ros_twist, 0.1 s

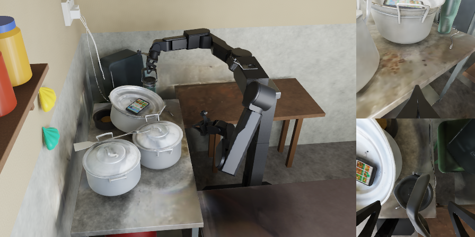R 524 -438 283, 34 5 -94, -5 -100 -7, 99. L 278 -52 86, 78 -54 -31, -57 -82 0, 0. Camera 525 1575 1268, -8 -82 -56, -100 9 0

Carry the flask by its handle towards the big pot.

right_twist: {linear: {x: 0.000, y: 0.000, z: 0.000}, angular: {x: 0.00, y: 0.00, z: 0.00}}
right_gripper: {position: 0.100}
left_twist: {linear: {x: 0.000, y: 0.000, z: 0.000}, angular: {x: 0.00, y: 0.00, z: 0.00}}
left_gripper: {position: 0.000}
